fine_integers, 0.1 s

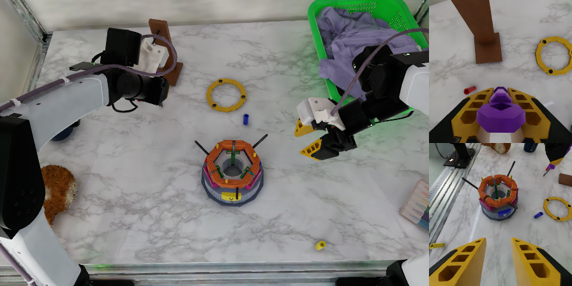R 281 -146 126, -11 73 -67, 99 15 1, 36. L 469 175 74, 53 -21 -82, -36 -93 0, 19. Camera -4 8 696, 45 4 -89, -1 -100 -5
28118,-14593,12628,-15725,-18385,-7059,3596,46868,17534,7447,28464,-5269,8930,1864

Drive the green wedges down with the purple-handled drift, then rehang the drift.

28115,-14588,12623,-15717,-18381,-7052,3593,52388,18399,10164,28119,-3498,11204,0
